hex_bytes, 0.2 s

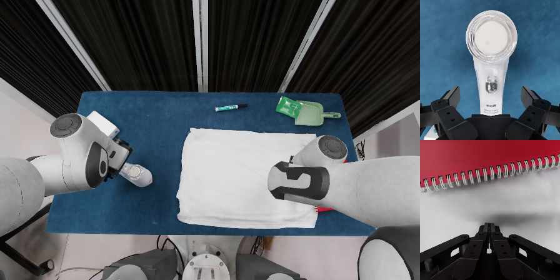R 305 841 193, 0 100 0, -8 0 -100, 1. L -323 784 225, 0 100 0, -40 0 -91, 85. Camera 869, 1 93 38, 100 -1 0

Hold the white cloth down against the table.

7FD800837800800800FFF800800800800800800005
